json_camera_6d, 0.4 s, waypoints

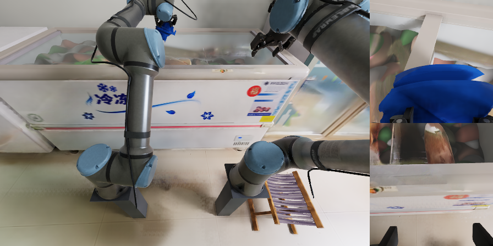R 338 -295 631, -2 25 97, 100 -1 2, 87. L -132 -645 985, -17 8 98, 97 -18 19, 59. Camera 1220, 1 -68 -73
{"right": {"position": [0.338, -0.295, 0.631], "rotation": [-0.019, -0.968, 0.252, 1.000, -0.014, 0.021], "gripper": 0.087}, "left": {"position": [-0.132, -0.645, 0.985], "rotation": [-0.193, -0.980, 0.041, 0.965, -0.183, 0.186], "gripper": 0.059}}

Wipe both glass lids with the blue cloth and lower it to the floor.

{"right": {"position": [0.338, -0.295, 0.631], "rotation": [-0.019, -0.968, 0.252, 1.000, -0.014, 0.021], "gripper": 0.087}, "left": {"position": [-0.037, -0.588, 0.997], "rotation": [-0.151, -0.988, 0.041, 0.978, -0.144, 0.149], "gripper": 0.019}}
